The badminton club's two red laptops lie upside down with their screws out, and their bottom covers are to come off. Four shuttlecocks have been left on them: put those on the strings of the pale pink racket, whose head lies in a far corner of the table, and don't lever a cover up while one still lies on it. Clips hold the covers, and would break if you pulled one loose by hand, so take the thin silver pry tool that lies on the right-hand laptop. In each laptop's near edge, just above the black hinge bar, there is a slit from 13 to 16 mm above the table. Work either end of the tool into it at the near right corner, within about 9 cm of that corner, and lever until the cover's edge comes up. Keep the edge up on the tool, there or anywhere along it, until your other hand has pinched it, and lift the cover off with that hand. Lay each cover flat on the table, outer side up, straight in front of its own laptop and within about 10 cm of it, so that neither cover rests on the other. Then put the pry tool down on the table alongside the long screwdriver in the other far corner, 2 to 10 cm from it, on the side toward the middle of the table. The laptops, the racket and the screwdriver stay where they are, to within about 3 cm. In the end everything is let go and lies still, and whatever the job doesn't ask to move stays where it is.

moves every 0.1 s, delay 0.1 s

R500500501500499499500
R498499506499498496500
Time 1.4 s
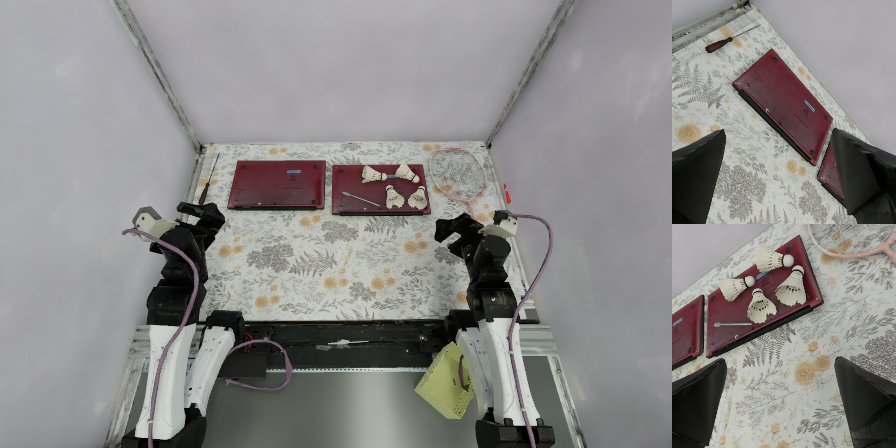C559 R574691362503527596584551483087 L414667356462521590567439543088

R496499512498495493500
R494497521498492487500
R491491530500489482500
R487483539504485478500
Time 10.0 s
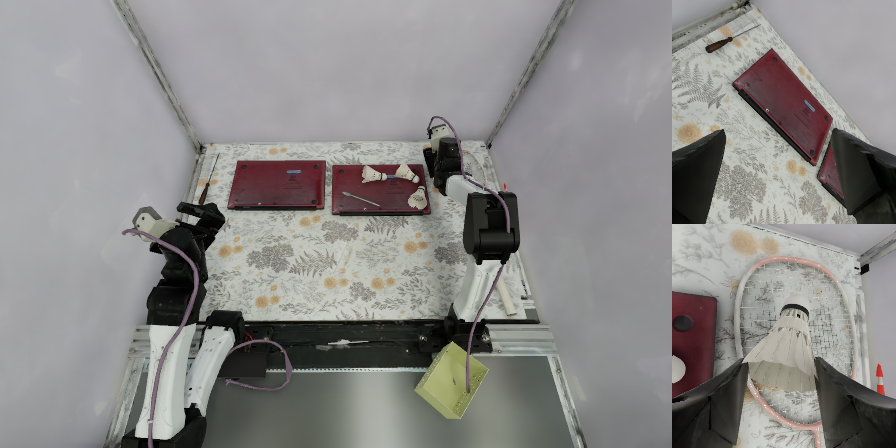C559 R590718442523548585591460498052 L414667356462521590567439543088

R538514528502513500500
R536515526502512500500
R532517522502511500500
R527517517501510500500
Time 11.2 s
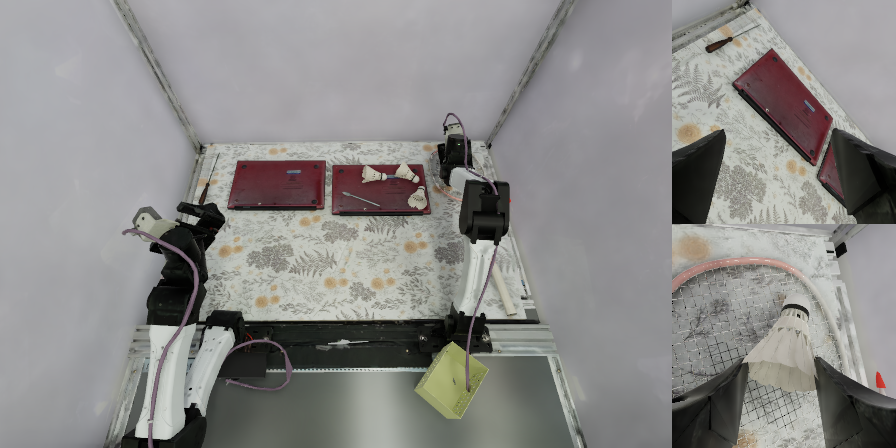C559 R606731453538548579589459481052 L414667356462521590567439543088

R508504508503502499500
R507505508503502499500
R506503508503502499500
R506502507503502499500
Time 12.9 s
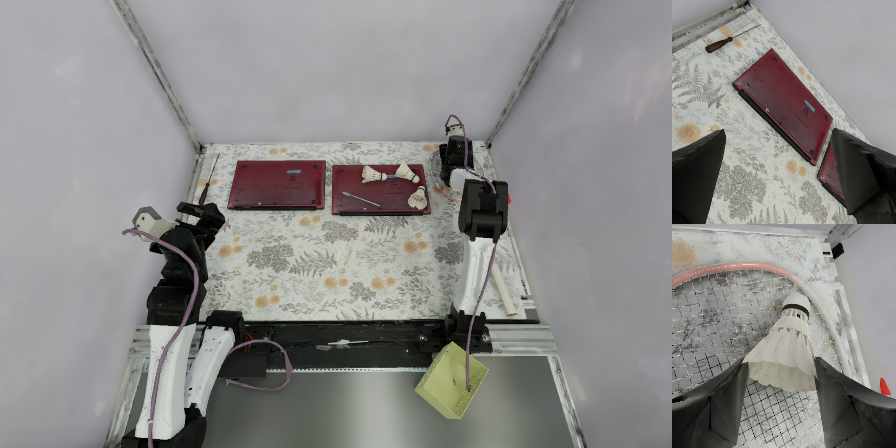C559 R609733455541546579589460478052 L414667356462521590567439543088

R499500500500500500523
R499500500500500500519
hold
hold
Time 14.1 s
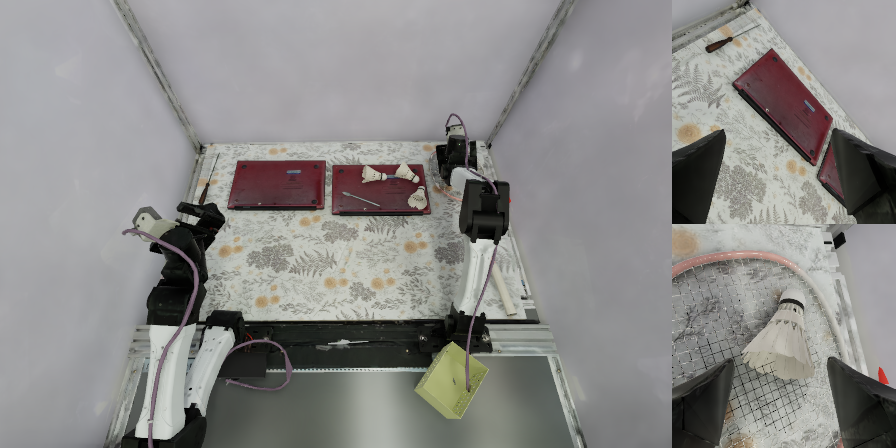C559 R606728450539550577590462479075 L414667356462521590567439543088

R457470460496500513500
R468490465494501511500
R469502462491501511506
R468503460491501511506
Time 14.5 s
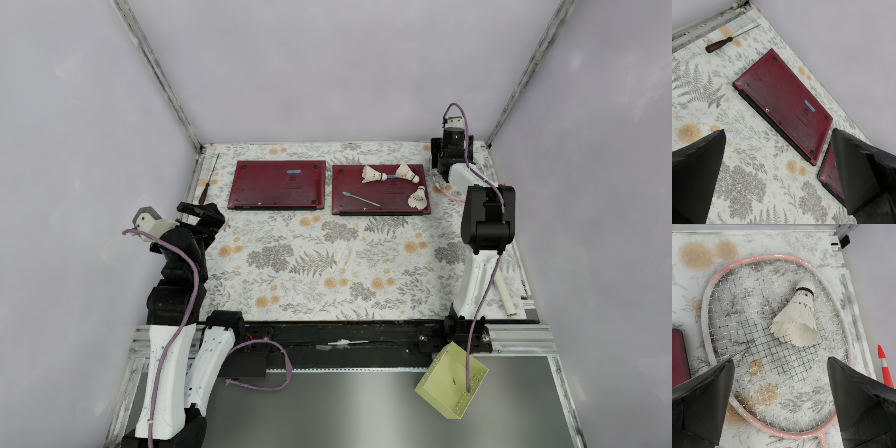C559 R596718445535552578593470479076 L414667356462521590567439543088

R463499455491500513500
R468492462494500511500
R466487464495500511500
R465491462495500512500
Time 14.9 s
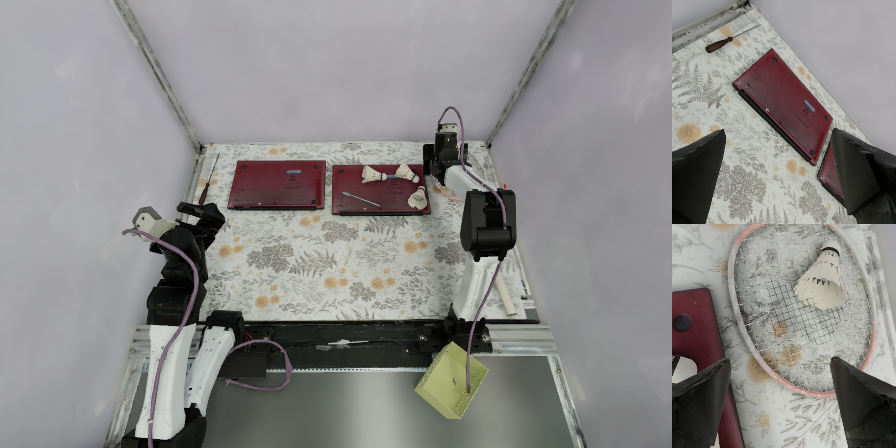C559 R588718436531560574595476480080 L414667356462521590567439543088

R461499455492500513500
R467501461492499511500
R468506462493499512500
R470511463493499512500
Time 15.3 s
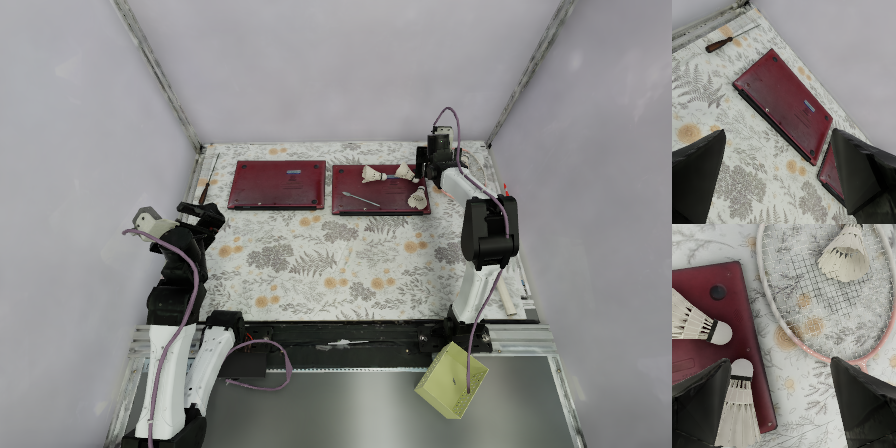C559 R578716428525564572597484480080 L414667356462521590567439543088

R470516461492499512500
R470514465493499512500
R477507474495499509500
R482506476496499508500
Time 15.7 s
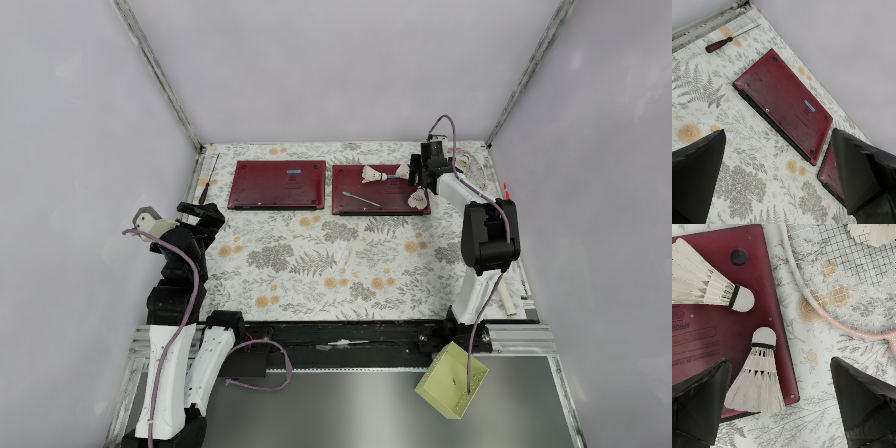C559 R571721421520570569598491480080 L414667356462521590567439543088

R485506478496499507500
R485507477496499507500
R485506479497499506500
R485505480497498506500
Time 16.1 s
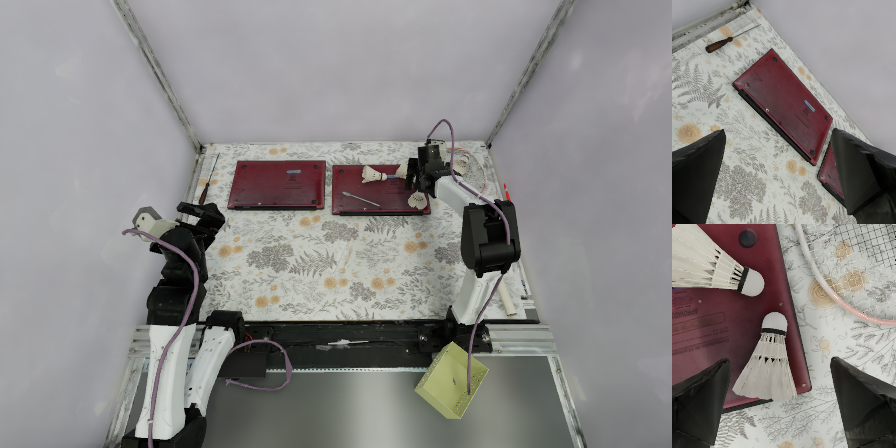C559 R570723419519572567598494479080 L414667356462521590567439543088

R486504481497498506500
R487502482498498506500
R487502482498498506500
R488501484498498505500
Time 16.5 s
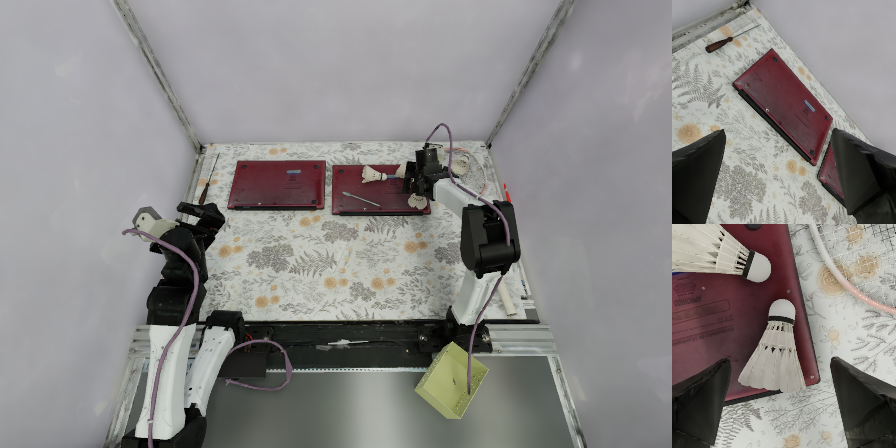C559 R567725416516574566598496479080 L414667356462521590567439543088

R490498487499498504500
R491497489500499504500
R492497489499499503500
R493497489499498503500
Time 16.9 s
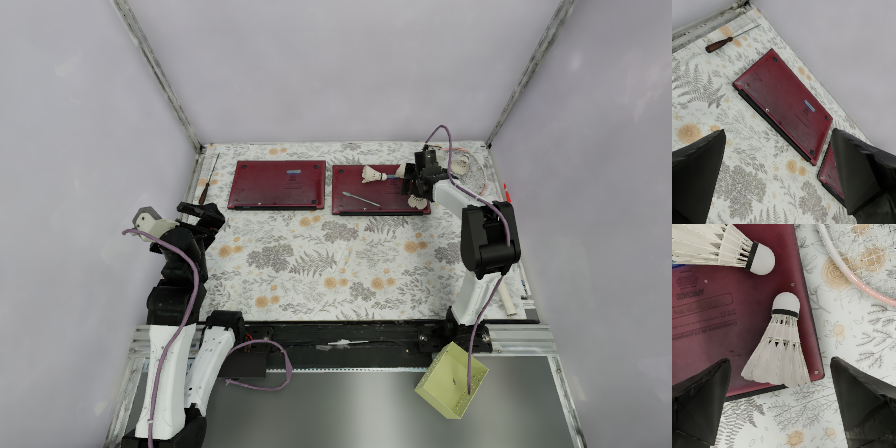C559 R567726416516574566598498479080 L414667356462521590567439543088

R493497489499498503500
R494497489499498502500
R496499492
R498501495
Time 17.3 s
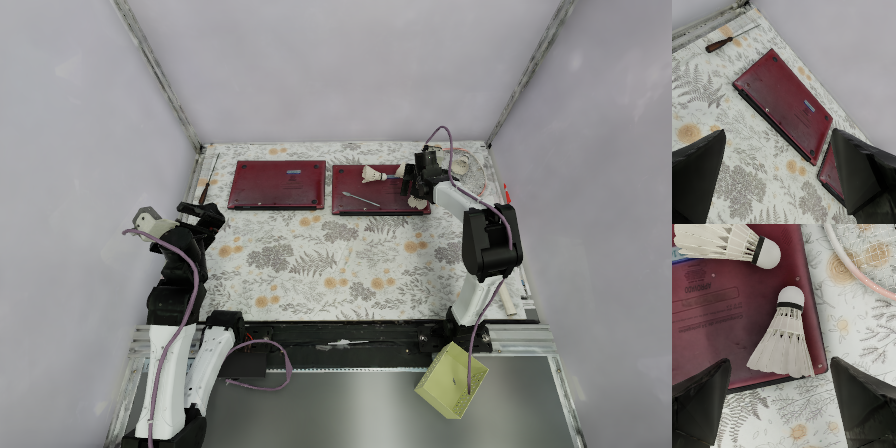C559 R565724414513573567598500481080 L414667356462521590567439543088

R500504496
R501505497
R502504498
R501504499
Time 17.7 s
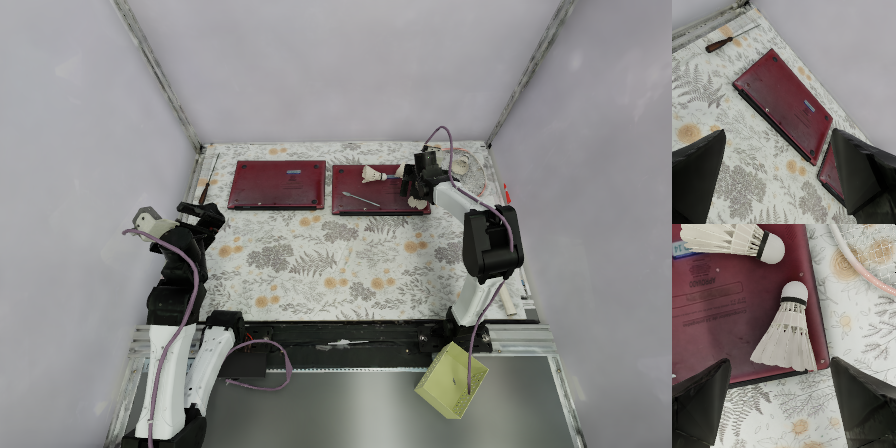C559 R564724413512574566598500481080 L414667356462521590567439543088

R501503500
R501502500
R501502500
R501502500
R501502500
R501502500
R501502500
R501502500
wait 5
R501509502
R501517503
R501517503
R501519505
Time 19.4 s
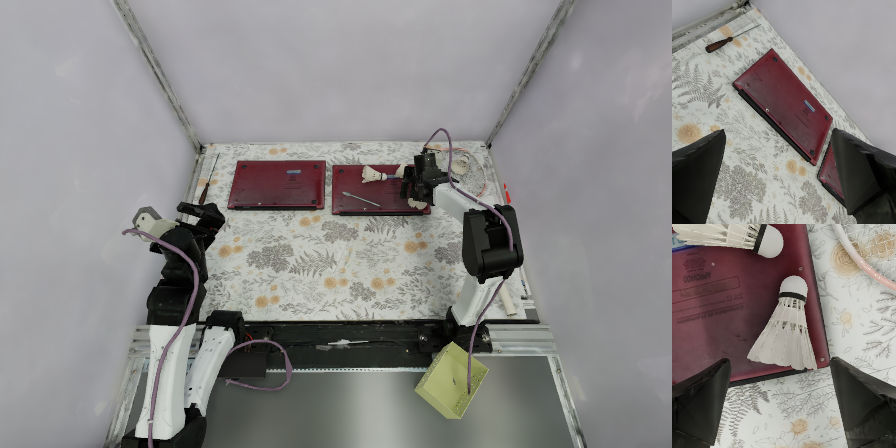C559 R565727412513575565598500481080 L414667356462521590567439543088

R500515507
R500513509
R499512509
R500509507
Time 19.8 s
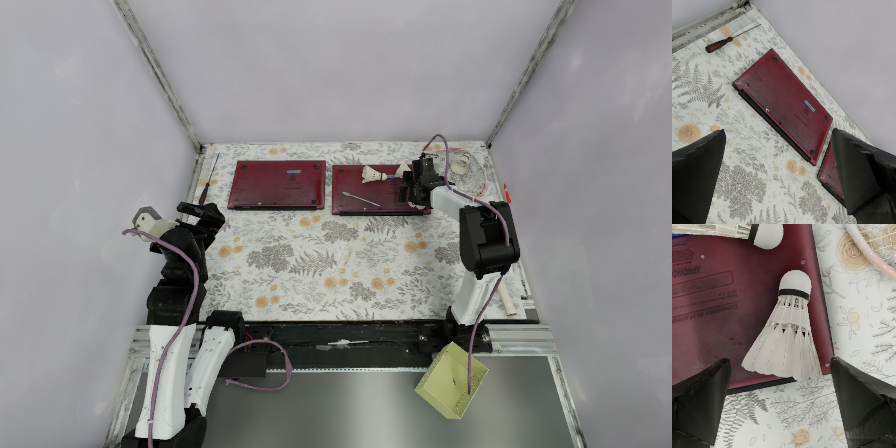C559 R565733413513576564598499481080 L414667356462521590567439543088

R500508507
R500507507
R500509507
R501508506
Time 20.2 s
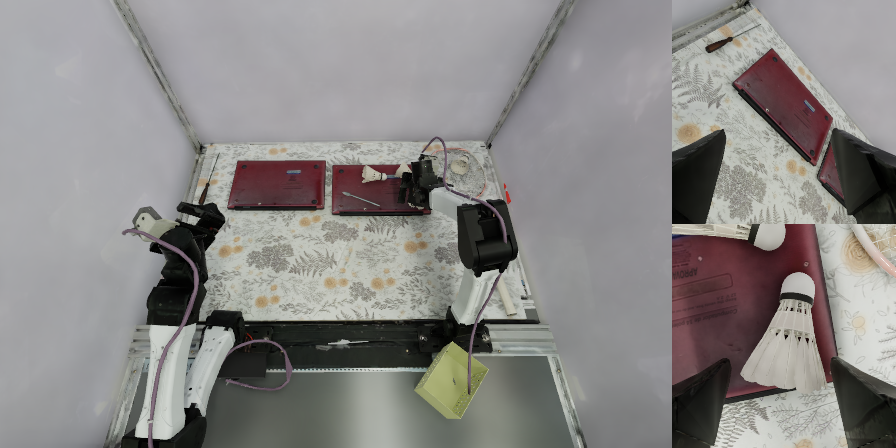C559 R564735414513575565598500481080 L414667356462521590567439543088

R501507505
R501504505
R501503504
R501503503
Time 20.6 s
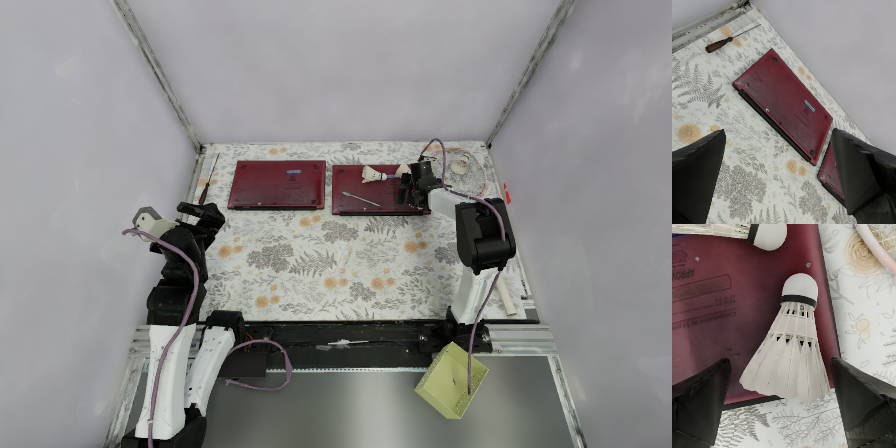C559 R564736414513575565598500481080 L414667356462521590567439543088

R501503503501500501494
R501502503501500501494
R501502504501500501488
R501502503501500500488
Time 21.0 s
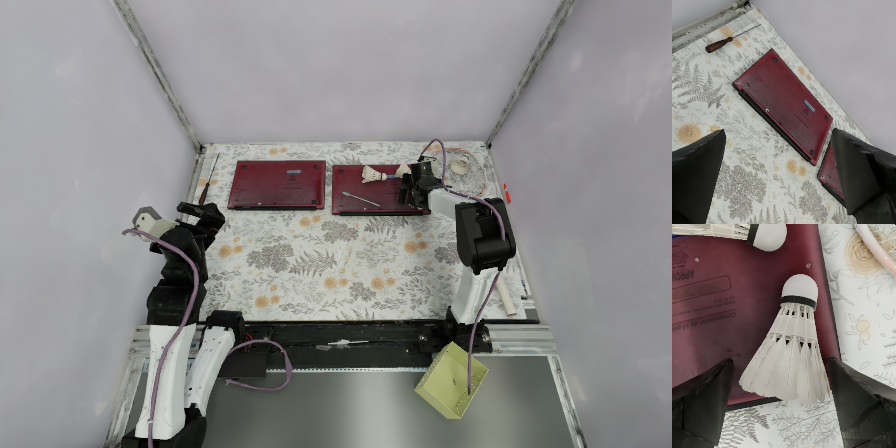C559 R565736414513575565598500481073 L414667356462521590567439543088

R500501502500500500488
R499500501500500500488
R499499501500500500488
R499499500500500500488
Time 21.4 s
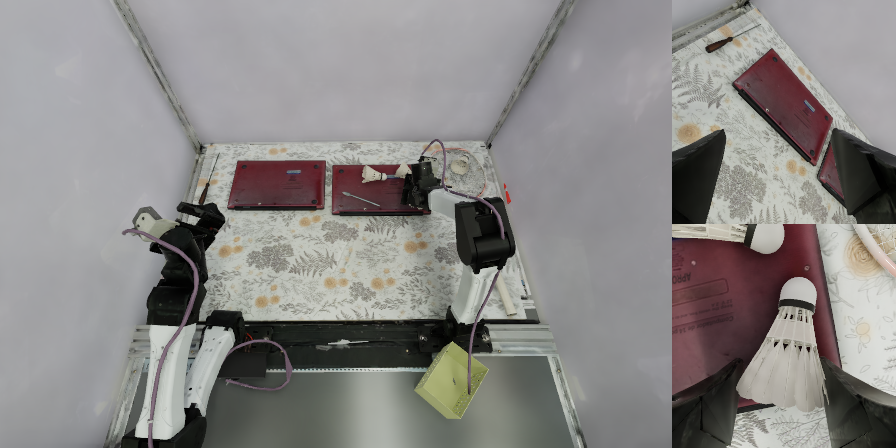C559 R565737415513575565598500481054 L414667356462521590567439543088

R499499501500500500488
R499499500500500500488
R499499501500500500488
R499499501500500500494
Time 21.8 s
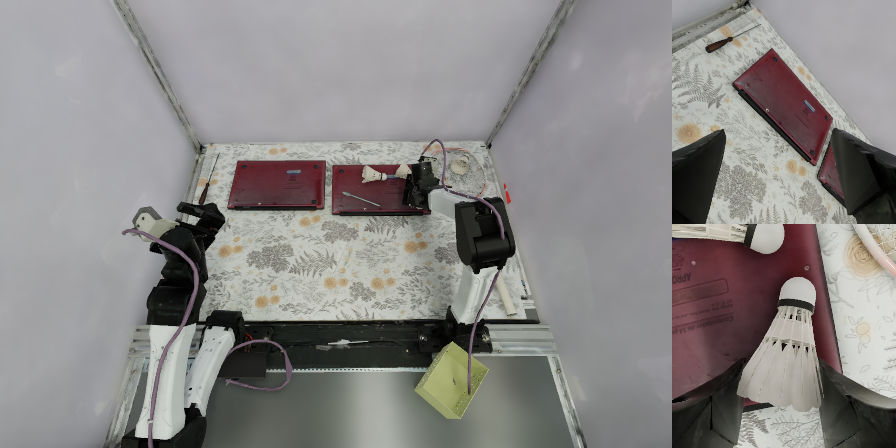C559 R565737415513575565598500481051 L414667356462521590567439543088

R499499501500500500494
R500499501500500500494
R500499501500500500504
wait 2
R504490501
R508481502
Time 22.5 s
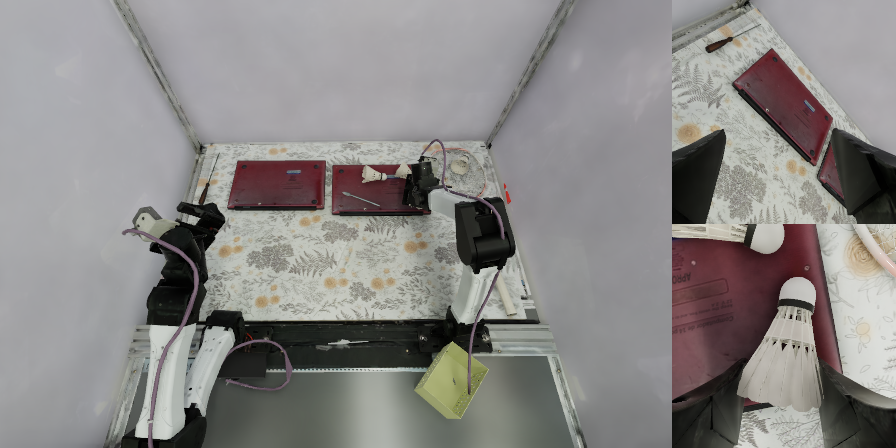C559 R565737415513575565598500481051 L414667356462521590567439543088

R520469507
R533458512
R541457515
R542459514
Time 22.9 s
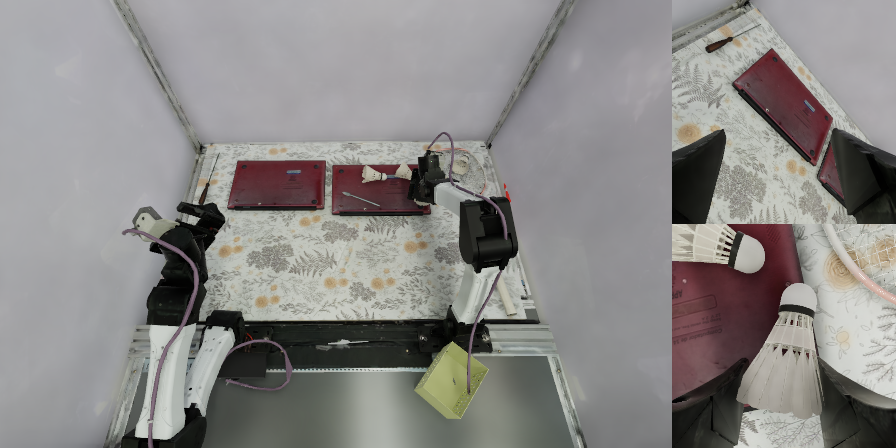C559 R571732418514576564598500479048 L414667356462521590567439543088

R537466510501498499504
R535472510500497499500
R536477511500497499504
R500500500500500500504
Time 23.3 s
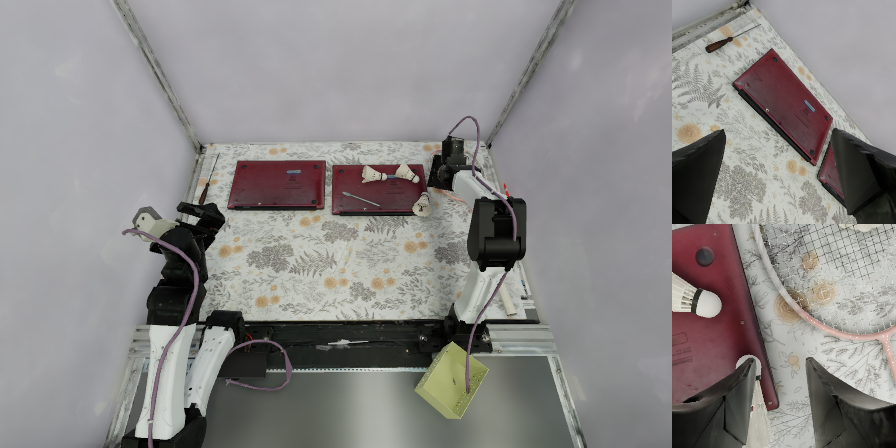C559 R586721424515574566597501477039 L414667356462521590567439543088

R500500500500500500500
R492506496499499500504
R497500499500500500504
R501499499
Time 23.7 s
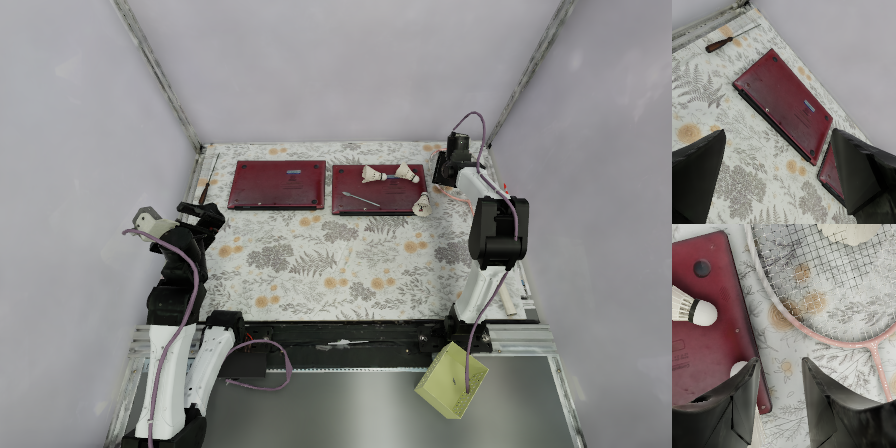C559 R585721424515574566597501477031 L414667356462521590567439543088

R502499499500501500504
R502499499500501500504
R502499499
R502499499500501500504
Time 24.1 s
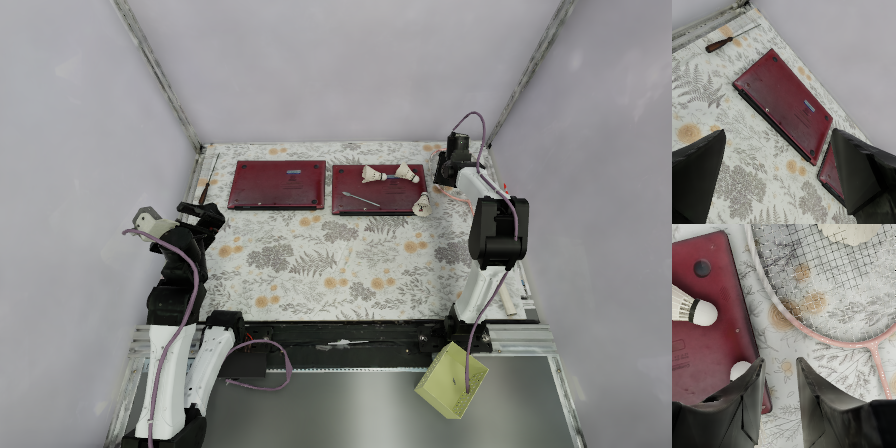C559 R585721424515574566597501477024 L414667356462521590567439543088

R502499499
R502499499500501500504
R501499499500501500504
hold
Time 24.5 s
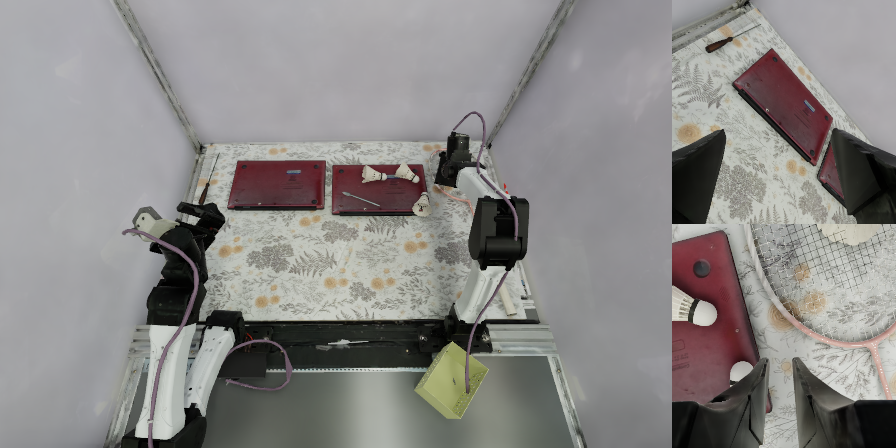C559 R585721424515574566597501477018 L414667356462522590567439543088

R501499499500500500504
R501499499500500500504
hold
R500499499500500500504
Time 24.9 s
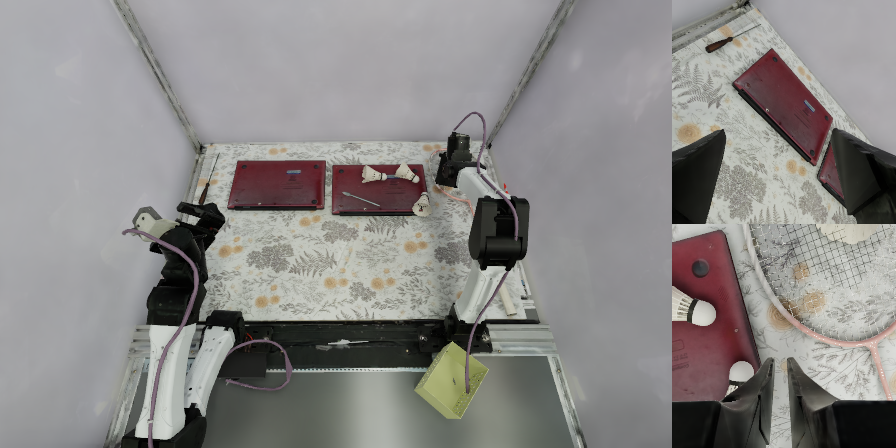C559 R586721424515574565597501477009 L414667356462522590567439543088

hold
R500499500501500500504
R500499500501500500504
hold
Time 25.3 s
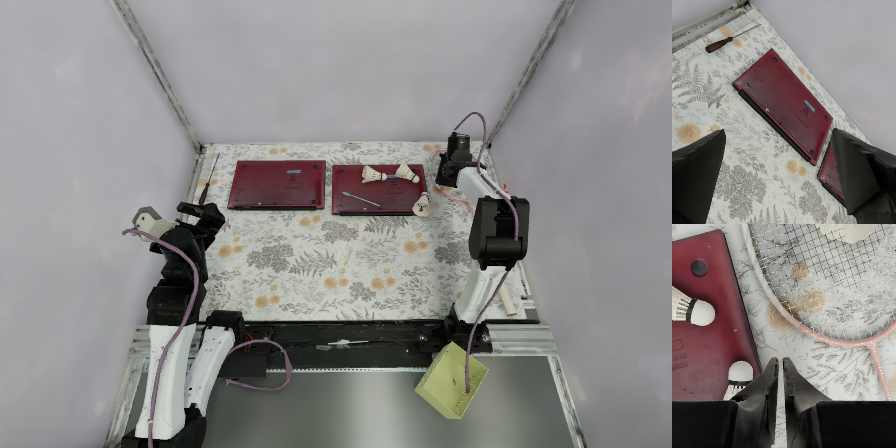C559 R586722424515574565597501477003 L414667356462522590567439543088

R499499500501500500504
hold
R500499500501500500504
R494498494501500500540
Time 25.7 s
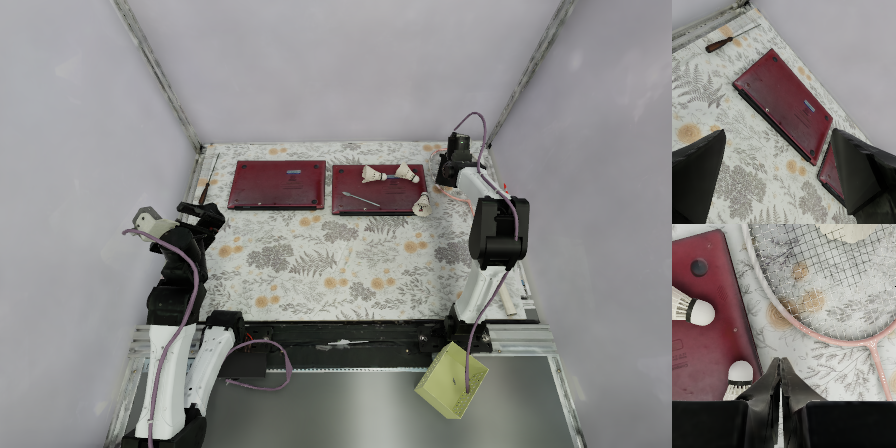C559 R586722424515574565597501477000 L414667356462522590567439543088

R489496488501501500540
R481493480501502499540
R476487476502503499540
R472485475503503499538
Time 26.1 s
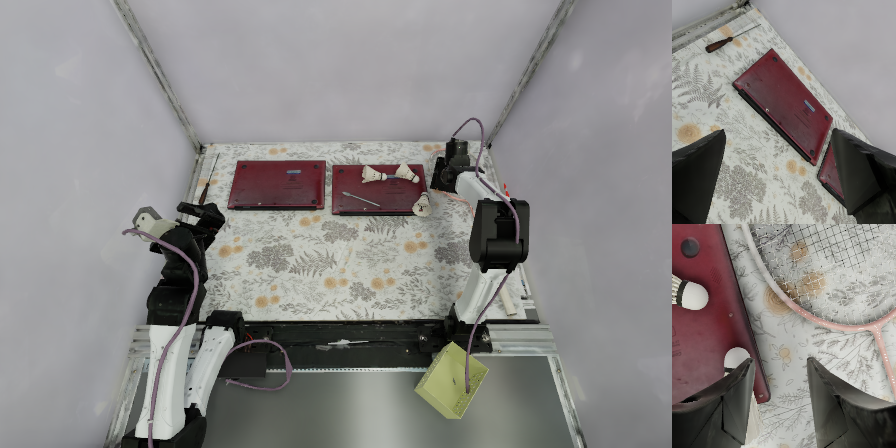C559 R583723418516576563597500475056 L414667356462522590567439543088

R473488474503504500523
R478495475502506500500
R482500478501506499500
R488501485501505499500
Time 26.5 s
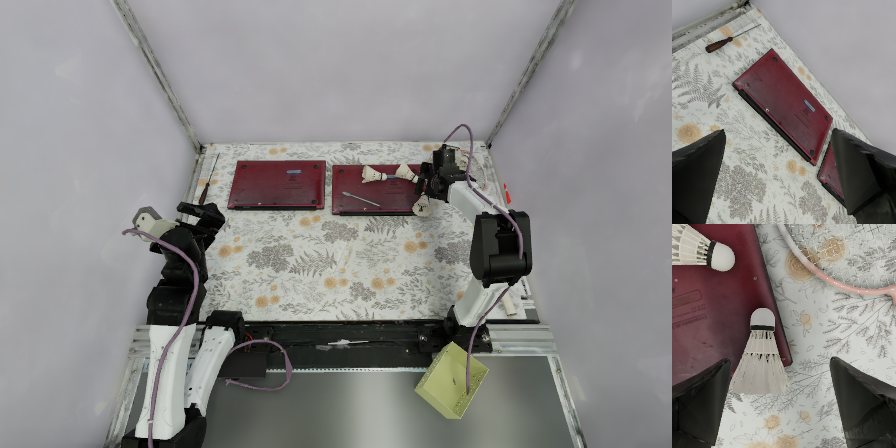C559 R574722409517575564596501473079 L414667356462522590567439543088

R490501488501505499500
R492499490501504499500
R491498491502504499500
R491497492502503499500
